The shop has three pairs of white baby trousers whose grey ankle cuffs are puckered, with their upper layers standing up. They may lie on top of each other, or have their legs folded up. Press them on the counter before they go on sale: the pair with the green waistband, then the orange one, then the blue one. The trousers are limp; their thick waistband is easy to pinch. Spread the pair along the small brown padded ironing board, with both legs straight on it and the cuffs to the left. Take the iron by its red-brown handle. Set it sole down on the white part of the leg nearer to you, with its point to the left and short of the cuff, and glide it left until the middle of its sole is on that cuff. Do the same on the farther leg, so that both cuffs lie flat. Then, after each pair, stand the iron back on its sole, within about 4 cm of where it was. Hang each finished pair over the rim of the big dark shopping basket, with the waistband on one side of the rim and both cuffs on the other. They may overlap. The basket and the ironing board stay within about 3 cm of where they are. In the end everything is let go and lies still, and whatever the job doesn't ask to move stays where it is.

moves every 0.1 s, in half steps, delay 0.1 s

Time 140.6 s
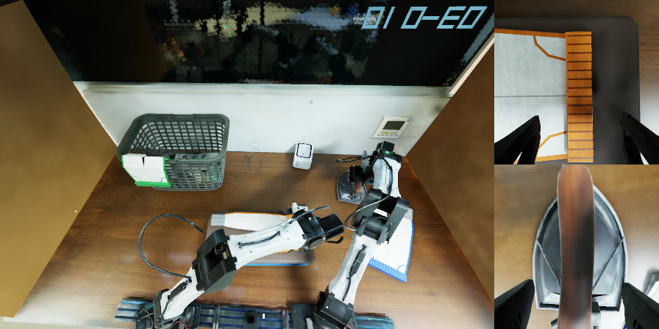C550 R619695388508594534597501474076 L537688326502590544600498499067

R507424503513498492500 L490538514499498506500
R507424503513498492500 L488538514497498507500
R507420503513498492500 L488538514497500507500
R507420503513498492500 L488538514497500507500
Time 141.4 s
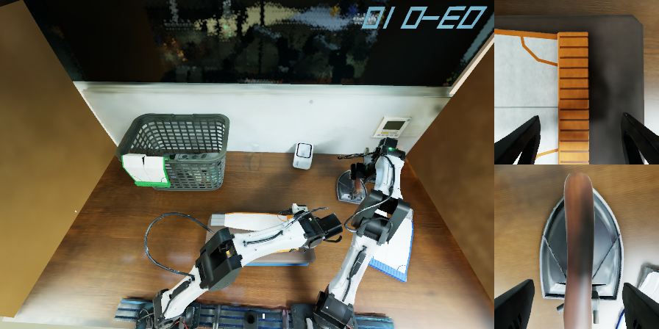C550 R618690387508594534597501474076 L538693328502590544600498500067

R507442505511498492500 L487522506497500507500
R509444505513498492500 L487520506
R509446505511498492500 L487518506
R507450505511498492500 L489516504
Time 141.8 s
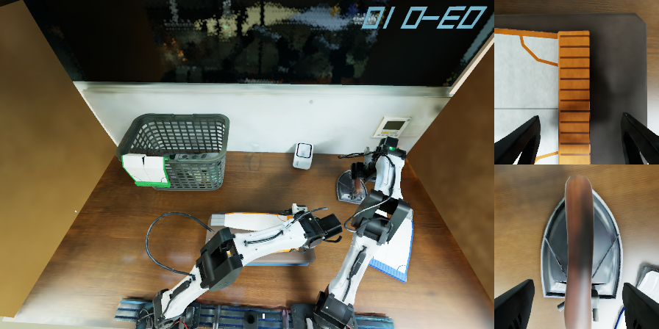C550 R618687387509593535597501474076 L538694328501590544600499500067

R507466503507498495500 L492514501
R504488499 L498508498
R504502499
R504506499
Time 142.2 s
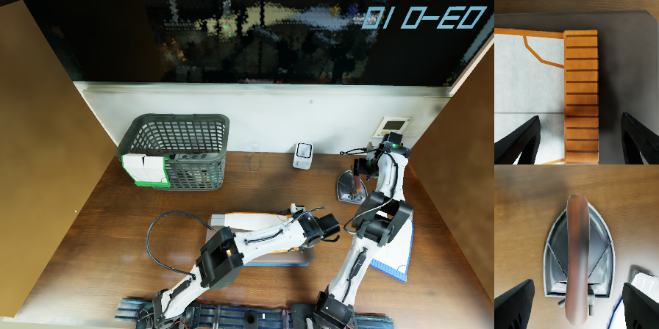C550 R618681388511591540597499475076 L537695329499590543600501500067

R504506499
R504506499
R502506500
R500506500
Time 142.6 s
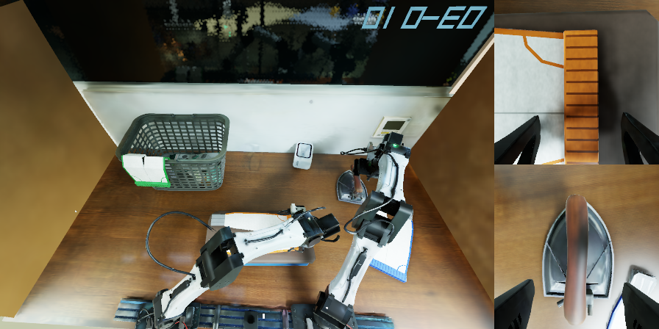C550 R619681388511591540597499475076 L537695329499590543600501500067

R500506500
R500506500
R500506500
R500506500
R500506500 L500502498500500500460
R500506500 L500502498500500500460
R500506500 L503502495498500498460
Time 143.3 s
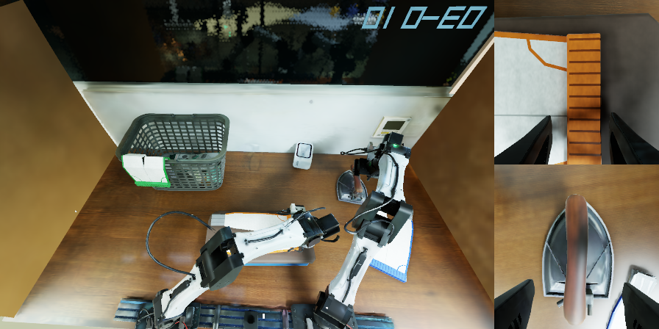C550 R619681388511591540597499475076 L536695329498589545600502500038

R500506500 L503504491496500499472
R500506500 L501502494496500499474
R500504500 L501502494496500499475
R500504500 L501502494496502499475
R500504500 L501494494
R500504500 L499484494
R500504500 L483458495498508502490
R500504500 L469434497501514504490
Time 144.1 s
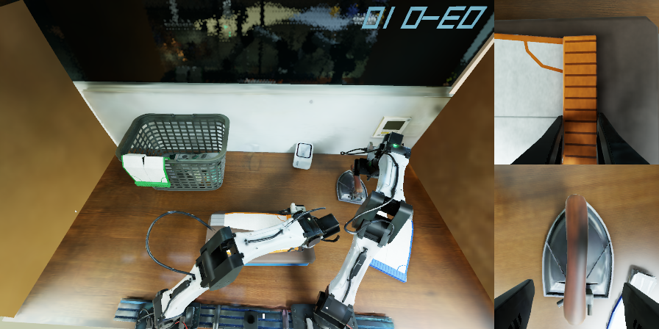C550 R619681388511591540597499475076 L536695329499589545600502499027

R500504500 L471434497503514504490
R500504500 L461416507509518503490
L450402517515522504490
R500504500 L441388522519526505490
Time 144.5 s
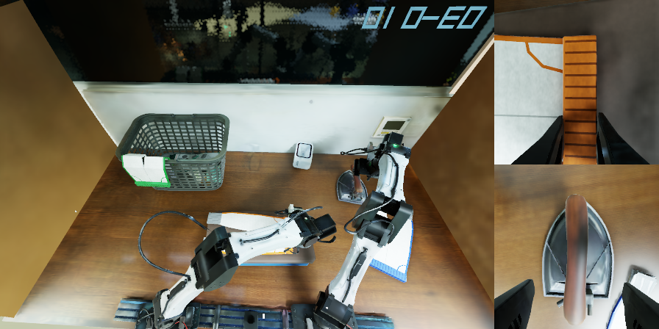C550 R619681388511591540597499475076 L531693326496592540599508491027

L437380525523528504490
L433382526526530508490
L431388526526530512490
R499502494500504500500 L430390528528530511490
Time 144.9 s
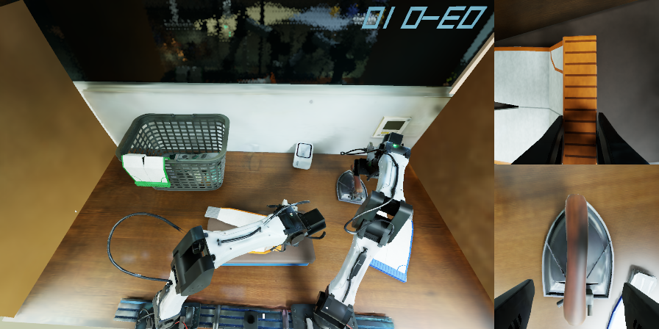C550 R619682388511591539597499475076 L522683325498591542597512478027

R500502488500508500500 L426390529529530513490
R499504482500512500500 L426390529528530511490
R496500464498520500500 L426388529529530513490
R497482450500530498500 L422390528529530513490
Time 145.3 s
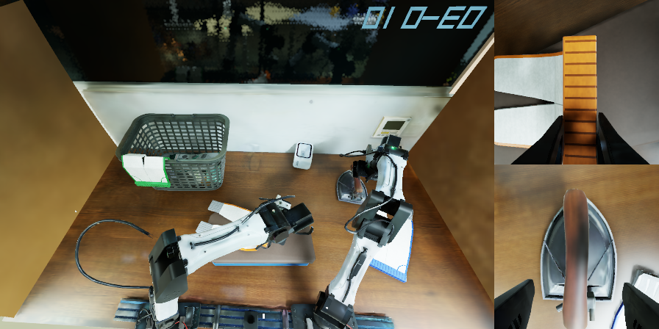C550 R619686387510592538596500473076 L512673326500589545591519464027

R501464445503534495500 L426394527529530513490
R502460441505538493500 L423394525529530515490
R503470437503540493500 L421394524529530515490
R501480435499542496500 L421396522529530515490
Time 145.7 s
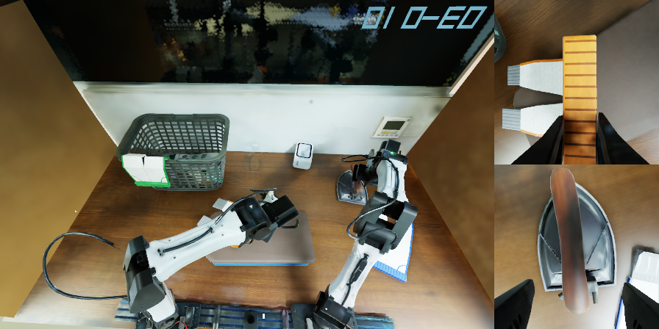C550 R618686381515592537592501460076 L502663327502587549583526451027

R501484435499542496500 L419396522529530515490
R503482435501544496500 L416396521527530518490
R503480435501542494500 L418402518527528518490
R505480434503544493500 L420402516527528516490
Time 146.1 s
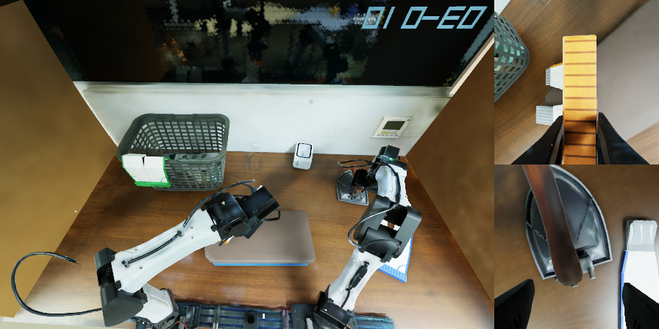C550 R618686372521592532583500444076 L491653328505584554573534440027

R505482434503544493500 L417402514527530516490
R503484435501544494500 L419406510525528516490
R503484433501544494500 L418406508523530518490
R503484433501544494500 L422404507523532516490
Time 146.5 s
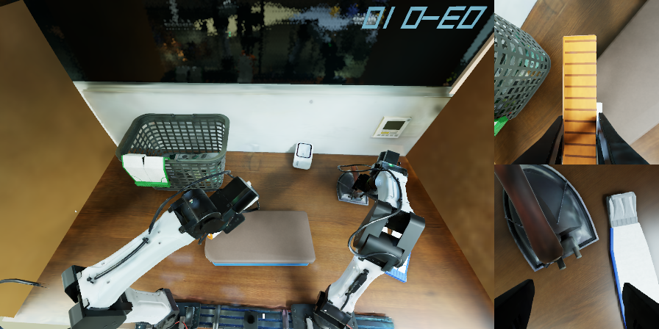C550 R618686363528592526569500428076 L479644329507582557559543432027

R505484434503542493500 L426398509525530514490
R504484430503546493500 L431384512532532511490
R503488424501548492500 L434378516536532510490
R503488435501542492500 L444390514536526508490
